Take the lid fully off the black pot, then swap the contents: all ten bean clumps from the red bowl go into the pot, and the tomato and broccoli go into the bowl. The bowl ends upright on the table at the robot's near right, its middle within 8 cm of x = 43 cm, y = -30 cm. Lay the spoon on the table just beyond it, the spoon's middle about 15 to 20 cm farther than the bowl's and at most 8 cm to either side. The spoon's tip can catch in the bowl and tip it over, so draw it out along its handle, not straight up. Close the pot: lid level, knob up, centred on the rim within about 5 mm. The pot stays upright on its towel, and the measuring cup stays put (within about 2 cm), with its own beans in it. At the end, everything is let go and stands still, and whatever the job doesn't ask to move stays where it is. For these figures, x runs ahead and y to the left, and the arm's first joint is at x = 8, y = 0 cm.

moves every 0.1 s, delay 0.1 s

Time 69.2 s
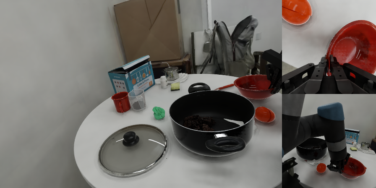C524 R606590394490593535474464590004

R500507500
R501505501
R501504501501500500532
R501502502501500500532
R501500501501500500532
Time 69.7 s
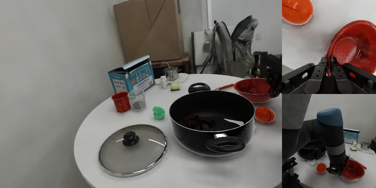C524 R606592394490593535475463590014

R501500501500500500522
R501494499500500500510
R501489497
R502484495
R502484494
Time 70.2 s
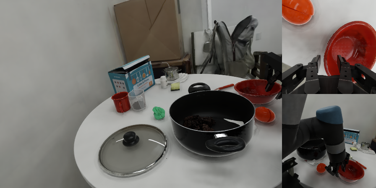C524 R607589393490593535475463590036

R502484494
R501488495
R501487498500500500538
R501486499500500500538
R501488500500500500538
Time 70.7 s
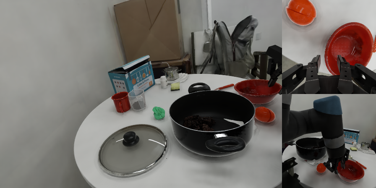C524 R607583391490593535475464590048

R500495500500500500526
R500499500500500500515
hold
hold
hold
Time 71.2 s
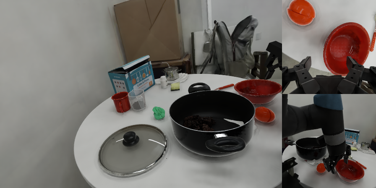C524 R607582391490593535475463590074

hold
R498500502
R492501506499497499500
R483502512498493499500
R473502519496489498500
R463499524496486498500
R453494527495484496500
R443488527495482496500
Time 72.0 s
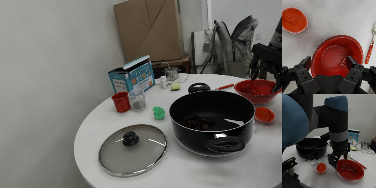C524 R597582398487595529461469587074

R434481525495481495500
R426474521495480495500
R421468513496480494500
R420463506496480494500
R423460497497482494500
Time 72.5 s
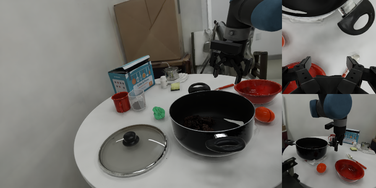C524 R562571407488598516432480571074

R430460492498484495500
R441464488499487495500
R455471489499489496500
R472481492500493498500
R487491497500497499500
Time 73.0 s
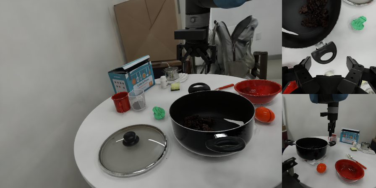C524 R538557403492599511419487557074

R497497500
hold
hold
hold
R491504504500498500500
R470518512498492498500
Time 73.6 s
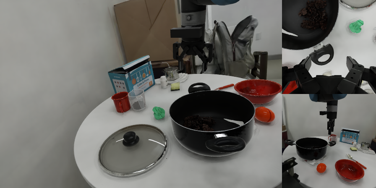C524 R536556402492599511418488556074

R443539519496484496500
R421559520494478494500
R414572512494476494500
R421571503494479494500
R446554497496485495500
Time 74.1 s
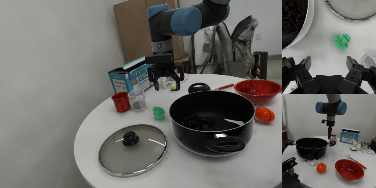C524 R505580409498600502404498529074

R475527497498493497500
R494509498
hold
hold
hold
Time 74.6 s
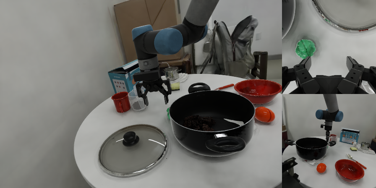C524 R498586409500600500403500523074

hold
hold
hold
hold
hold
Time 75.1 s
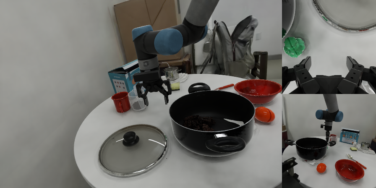C524 R498587408501600500403501523074

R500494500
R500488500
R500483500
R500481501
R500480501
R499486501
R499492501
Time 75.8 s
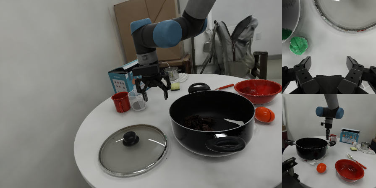C524 R498581408501600499403501523074

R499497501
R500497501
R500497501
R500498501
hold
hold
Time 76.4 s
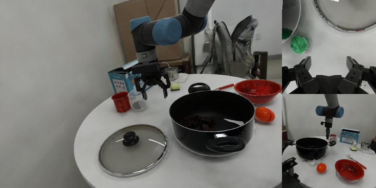C524 R498579408501600500403501523074

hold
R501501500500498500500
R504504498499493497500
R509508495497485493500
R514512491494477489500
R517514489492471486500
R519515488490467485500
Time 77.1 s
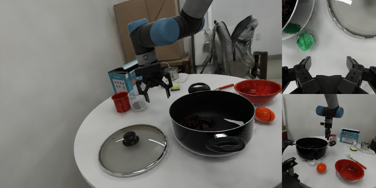C524 R503582406512599496401512498074

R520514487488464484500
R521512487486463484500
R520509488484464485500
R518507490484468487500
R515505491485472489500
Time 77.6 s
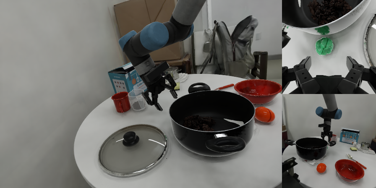C524 R512586401539591489422527443074

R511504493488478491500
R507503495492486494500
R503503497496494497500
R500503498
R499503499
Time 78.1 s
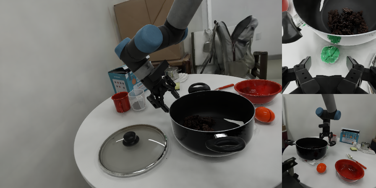C524 R515586400549587489438525426074

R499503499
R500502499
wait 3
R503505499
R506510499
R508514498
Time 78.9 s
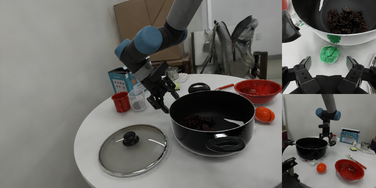C524 R515588399549586488438525426074

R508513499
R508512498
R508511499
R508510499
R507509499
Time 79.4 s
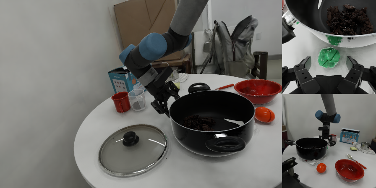C524 R518593399549586488438525426074

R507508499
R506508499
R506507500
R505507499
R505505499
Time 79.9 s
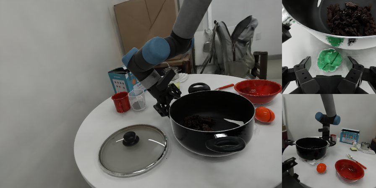C524 R519596398549586488438525426074

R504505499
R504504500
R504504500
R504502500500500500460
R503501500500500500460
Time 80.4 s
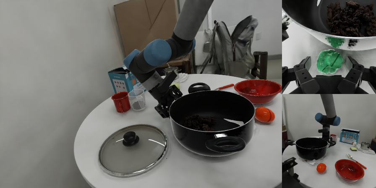C524 R520597398549586488438525426074

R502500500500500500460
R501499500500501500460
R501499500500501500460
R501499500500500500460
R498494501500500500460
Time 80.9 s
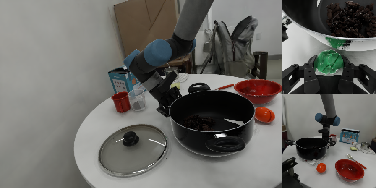C524 R521597398549586488438525426047

R496490502
R496491502
R498495501
R499498501
R499498501
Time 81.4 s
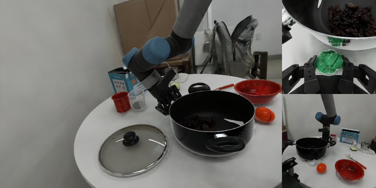C524 R520595398549586488438525426047

R499498500
R499498500
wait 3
R498486506501501501490
R495451518501503501490
R495406531502506502490
R498376534503507503490
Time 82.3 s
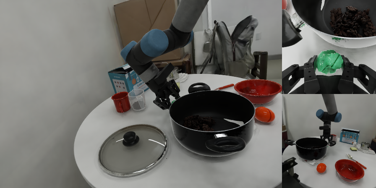C524 R518580403548587487435525428047

R504376527503507503490
R506408516502505503490
R505454507501503501490
R502488502
hold
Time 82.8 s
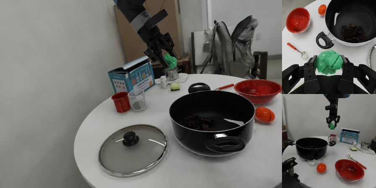C524 R520545410544589487430525433047

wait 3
R503503502500501500490
R512510506501504502490
R526519512502508504490
R541528516503513506490
R553534518504516507490
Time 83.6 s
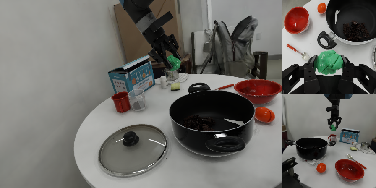C524 R527551414539591485424524440047

R564538517505520508490
R572540513506522509490
R577540508506523509490
R579539501507524509490
R579537494508524509490
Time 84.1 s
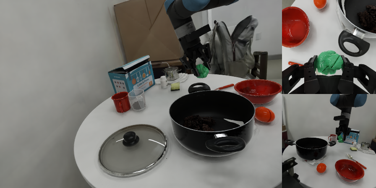C524 R555567419523596483407517467047

R577532487509525509490
R571527481510523508490
R563521477509522507490
R554517475509520506490
R545512476508518506490
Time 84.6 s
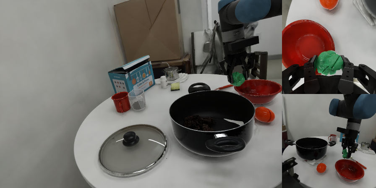C524 R590581411505600493400506507047

R535508477507515504490
R525504482505511503490
R514502488503507501490
R506500495502503501490
R501500498
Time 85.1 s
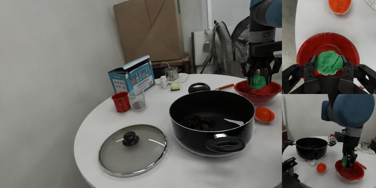C524 R600583404500600500403501523047

hold
hold
hold
R500506499
R500512499
R500517499
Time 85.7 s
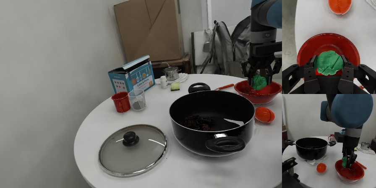C524 R600584404500600500403500524047

R501517499
R501517499
R500518499
R500518499
R500518499
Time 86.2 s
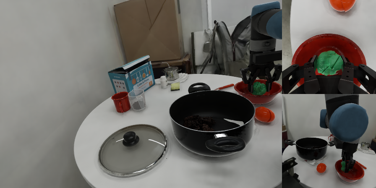C524 R600591404500600500403500524047

R500512500
R500509500
R500506501
R500505501500500500514
R500503501500500500513
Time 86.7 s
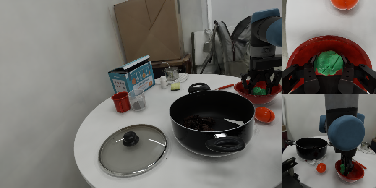C524 R600596404500600500403500524047

R500501501500500500513
R500501501500500500510
R500495500
R500489500
R500484500
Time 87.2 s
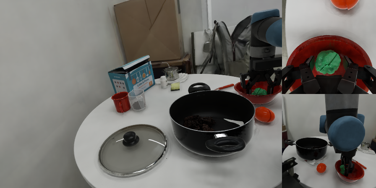C524 R600595404500600500403500524060

R500483500
R500483500
R500483500
R500483499
R500483499
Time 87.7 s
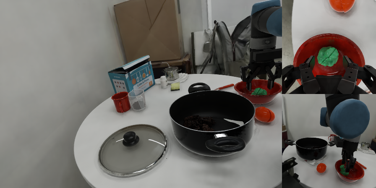C524 R600588404500600500403500524060

R499487499
R500487500
R500486500
R500488500
R500495500
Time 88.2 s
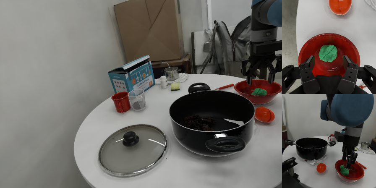C524 R600581404500600500403500524060

hold
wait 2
R489502482500503500500
R468506441500509500500
R452508402500516500500
R458505406500515500500
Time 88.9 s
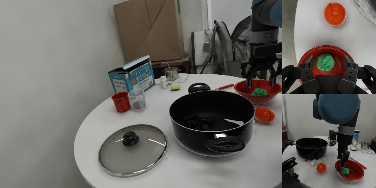C524 R594583392500600500405500530060

R479501448500509500500
R494499486
hold
hold
hold
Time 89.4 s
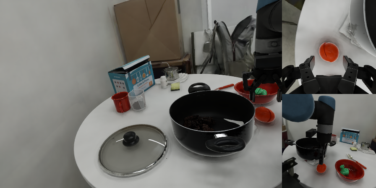C524 R586583373500600500408500540060

hold
R500506501500500500515
R500512500500500500515
R500517500500500500514
R500517500
R500517500
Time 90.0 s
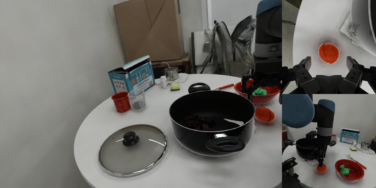C524 R586587374500600500408500540074

R500517500
R500517500
R500518500
R500514500
R500512500
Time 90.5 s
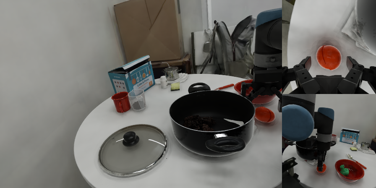C524 R586595374500600500408500540074

R500512500
R500512500
R500510499
R500504500500500500460
R500501500500500500460
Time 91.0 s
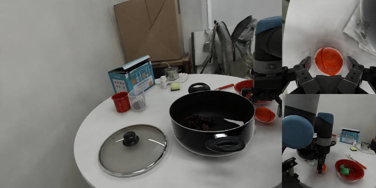C524 R586599374500600500408500540074

R500499500500500500460
R500499500500500500460
R500497499500500500460
R500499499499500500460
R500492499499500500460
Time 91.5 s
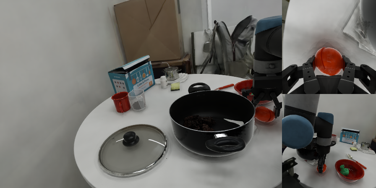C524 R586598374500600500408500540051

R500488499499500500460
R500483500
R500484499
R500484499
R500483498
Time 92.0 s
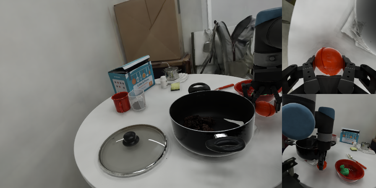C524 R586592374500600500408500540051

R500483498
R500483498
R500488499
R500488499
R500487499
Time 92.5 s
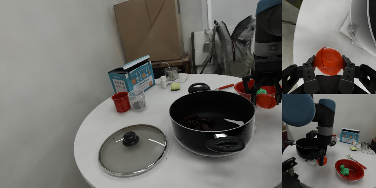C524 R586585374500600499408500540051

R500484499
R500483499
R500489500
R500495500
hold
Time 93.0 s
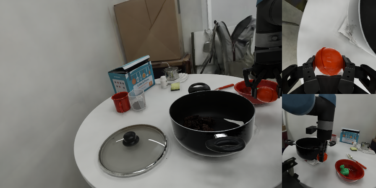C524 R586580373500600499408500540051

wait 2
R503500510500498500490
R511499536500496500490
R522498569500492500490
R533496592500490500490
R540494596500489500490
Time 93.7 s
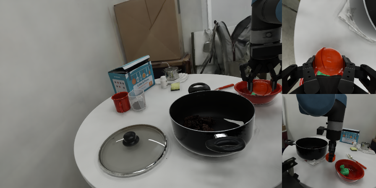C524 R592579393500600500405500532051

R540494584500490500490
R529496556500493500490
R515499526500496500490
R504500506
hold
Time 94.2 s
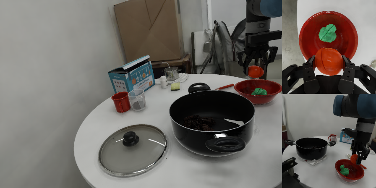C524 R603577417500600500403500523051

hold
hold
R501507500
R501513500
R501517500
R500517499
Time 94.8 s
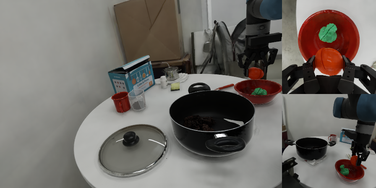C524 R603580417500600500403500523051

R500517499
R500518499
R500518499
R500518499
R500513499
